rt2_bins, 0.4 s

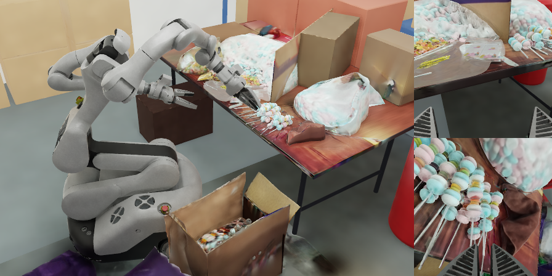R 609 6 720, 67 -31 -67, 50 -48 72, 15. L 341 267 625, 93 2 -35, 1 -100 -2, 119. Camera 165 -1605 1674, 11 82 -56, 99 -13 0

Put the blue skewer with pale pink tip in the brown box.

0 133 127 124 126 128 128 222 128 128 128 128 128 128 2
